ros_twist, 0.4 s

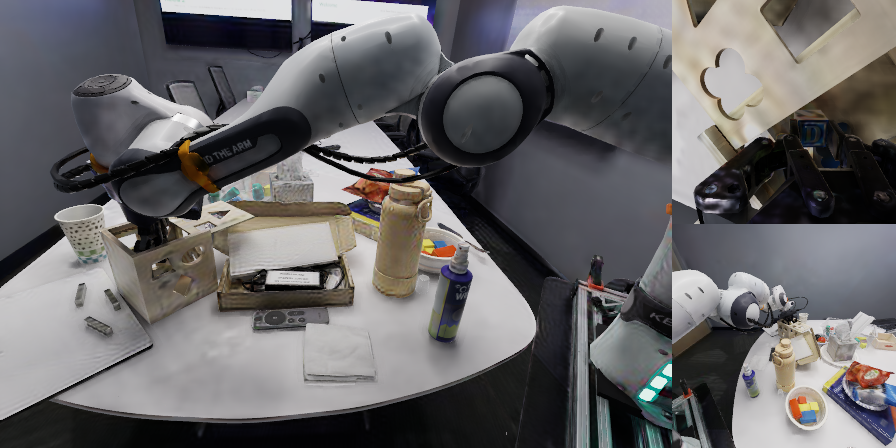R 801 276 78, 28 -21 -94, -67 66 -34, 28. Camera 195 554 443, 50 -74 -45, -82 -57 5

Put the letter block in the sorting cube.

twist: {linear: {x: 0.002, y: 0.001, z: 0.002}, angular: {x: 0.00, y: -0.01, z: 0.00}}
gripper: {position: 0.001}
